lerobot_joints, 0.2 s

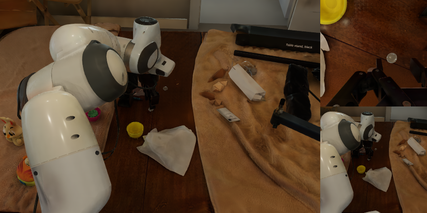R joints 6 51 -35 -87 34 128 47, 655 -267 41, 1 0 -100, 100 5 1, 49. Camera -206 -37 892, 68 -21 -70, -31 -95 -2
{"j1.pos": 5.6, "j2.pos": 51.3, "j3.pos": -35.3, "j4.pos": -87.1, "j5.pos": 34.4, "j6.pos": 127.7, "j7.pos": 47.0, "grip.pos": 56}

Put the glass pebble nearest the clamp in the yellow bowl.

{"j1.pos": 5.7, "j2.pos": 52.1, "j3.pos": -35.5, "j4.pos": -87.0, "j5.pos": 34.4, "j6.pos": 127.8, "j7.pos": 47.6, "grip.pos": 56}
